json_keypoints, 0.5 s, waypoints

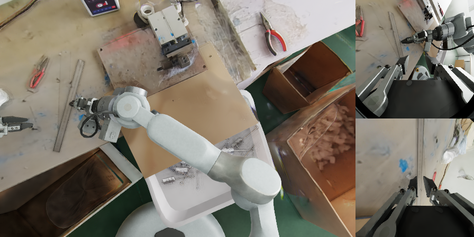R 555 299 16, 17 76 -63, 15 61 78, 18. L 481 374 161, 18 -71 -68, -38 -69 62, 45. Camera 391 -42 918, 13 0 -99, 0 -100 0
{"right": {"points": [534.6, 208.6, 91.8, 552.6, 287.6, 1.2, 558.4, 311.1, 30.8]}, "left": {"points": [459.7, 459.0, 242.7, 468.9, 351.3, 181.3, 493.6, 396.0, 141.1]}}

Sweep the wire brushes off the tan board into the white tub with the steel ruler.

{"right": {"points": [519.9, 150.4, 174.2, 534.2, 212.5, 62.7, 547.4, 269.0, 133.4]}, "left": {"points": [459.7, 458.9, 242.8, 468.7, 350.8, 181.7, 493.8, 396.4, 140.7]}}
